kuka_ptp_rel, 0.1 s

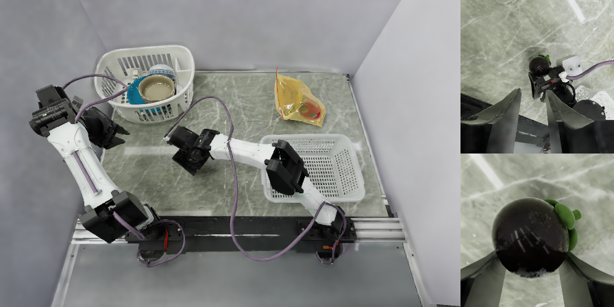R joints 65 136 118 -47 4 8, 234 173 50, 25 35 -90, 83 -56 1, 49. L joints 35 74 89 -82 23 -23, 231 368 274, 52 -12 -85, 66 -58 49, 28. Camera -173 44 923, 47 -1 -88, 0 -100 1

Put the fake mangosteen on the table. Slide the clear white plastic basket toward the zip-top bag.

R: PTP_REL {A1 0.00, A2 1.19, A3 0.13, A4 1.16, A5 0.13, A6 -0.09}
R: GRIP(9.2)
L: PTP_REL {A1 -0.17, A2 -0.01, A3 0.10, A4 -0.01, A5 -0.07, A6 -0.18}
L: GRIP(28.0)
